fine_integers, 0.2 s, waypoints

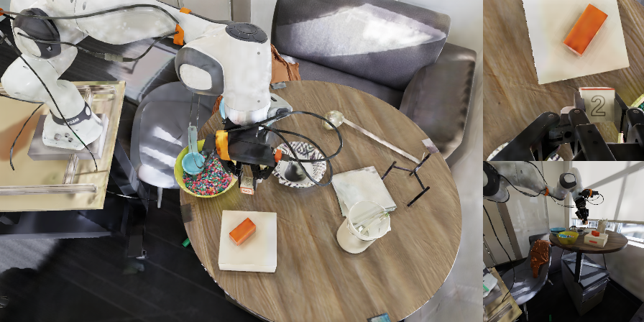R 610 -442 153, 2 -32 -95, -96 27 -11, 30. Camera 584 -793 840, 2 51 -86, 100 -3 0
60984,-44153,15294,17546,-23520,4042,2984

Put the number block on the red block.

60913,-48055,14912,18482,-22868,4284,32
